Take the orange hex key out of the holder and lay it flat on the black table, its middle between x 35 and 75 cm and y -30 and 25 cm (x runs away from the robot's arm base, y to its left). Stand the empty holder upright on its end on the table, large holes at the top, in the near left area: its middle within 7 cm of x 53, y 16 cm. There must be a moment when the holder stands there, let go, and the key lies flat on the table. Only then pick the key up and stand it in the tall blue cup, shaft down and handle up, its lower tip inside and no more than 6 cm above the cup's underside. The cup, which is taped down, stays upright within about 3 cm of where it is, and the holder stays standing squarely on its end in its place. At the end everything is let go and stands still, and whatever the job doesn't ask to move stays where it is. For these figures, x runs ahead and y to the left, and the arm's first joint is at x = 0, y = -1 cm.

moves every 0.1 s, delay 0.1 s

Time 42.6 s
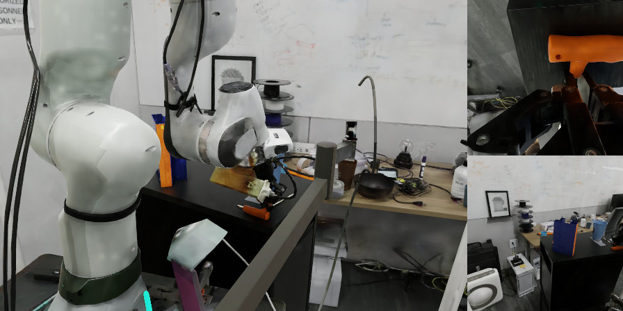C519 R521608461523593530421500561011e469460397

R500500499500501500490
hold
hold
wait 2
R500492501
R499483501499501501490
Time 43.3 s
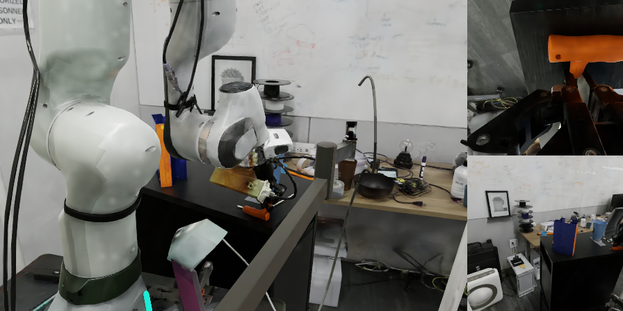C519 R522608461524593530421500562011e467459395

R498466502495504503490
R497450503492506505490
R499432506487510508490
R500420508484513511490
R499415512484516515490
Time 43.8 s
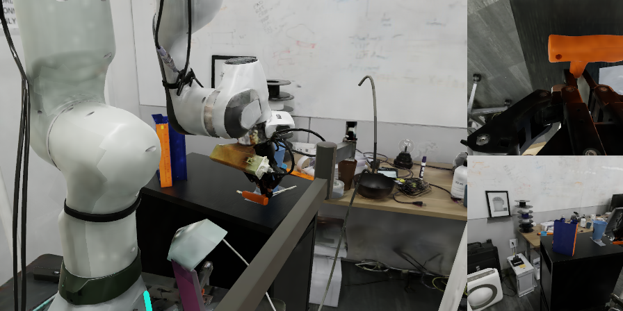C519 R521593461518597517427502568011e458455386

R498415517485518518490
R499423521486519521490
R501431524487519523490
R504441528487518525490
R506448531488518526490
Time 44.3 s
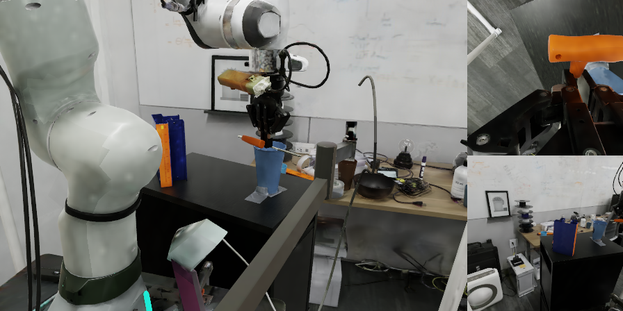C519 R518561464495600499445498583011e451454379

R510457534489518528490
R513463536489518529490
R514470537489517530490
R515474539489517530490
R514481540489517530490
